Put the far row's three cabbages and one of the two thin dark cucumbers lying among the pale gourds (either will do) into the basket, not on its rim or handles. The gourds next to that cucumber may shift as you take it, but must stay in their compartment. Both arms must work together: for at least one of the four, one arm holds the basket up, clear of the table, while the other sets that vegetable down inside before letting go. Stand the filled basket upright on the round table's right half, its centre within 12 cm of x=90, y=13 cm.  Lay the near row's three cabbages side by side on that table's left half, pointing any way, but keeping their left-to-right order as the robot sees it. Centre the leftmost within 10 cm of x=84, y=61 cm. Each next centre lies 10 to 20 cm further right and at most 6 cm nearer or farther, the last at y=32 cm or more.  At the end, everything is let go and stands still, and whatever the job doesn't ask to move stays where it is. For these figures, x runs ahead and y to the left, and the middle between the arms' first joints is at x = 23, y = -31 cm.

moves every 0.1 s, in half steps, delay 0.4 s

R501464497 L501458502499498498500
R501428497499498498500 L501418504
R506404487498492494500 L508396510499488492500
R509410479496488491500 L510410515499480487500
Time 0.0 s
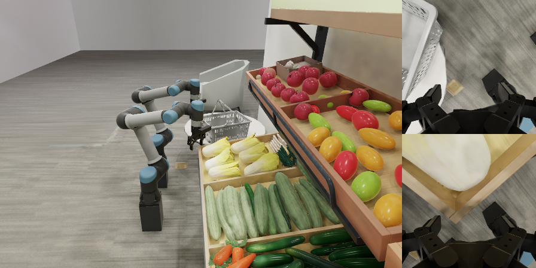C526 R493709619497600500435498424085 L488708743498600500436499424085

R516418464495480487500 L516426524498470479500
R518422459493476483500 L516432526498468477500
R522424451493472481500 L518436530497466475500
R522424451493474481500 L518434530497466475500
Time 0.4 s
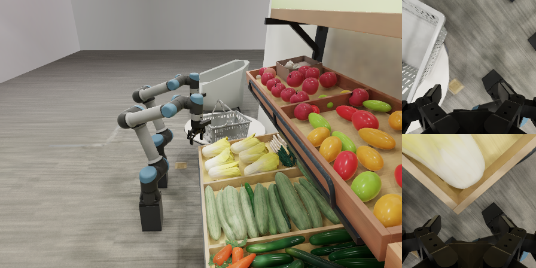C526 R494697618500600499437499422085 L489695744502600499438500421085

R522424451493474481500 L518432530497466475500
R522424451492474479500 L518432530496466474500
R524424450492472479500 L518432530496466474500
R524424450492472479500 L517434532496466474500
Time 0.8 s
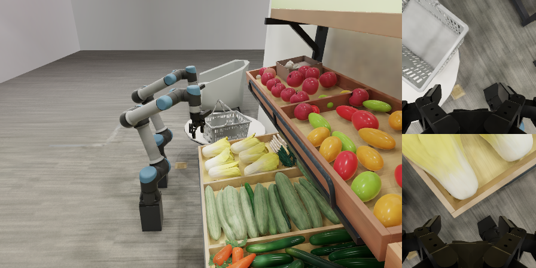C526 R497682610511599495449502414085 L492683748516599499456506411085

R524424450493472481500 L516432530497466475500
R524424450492474479500 L516432530497466475500
R524424450492474479500 L518430530497466475500
R522424451492474479500 L518432530496468474500
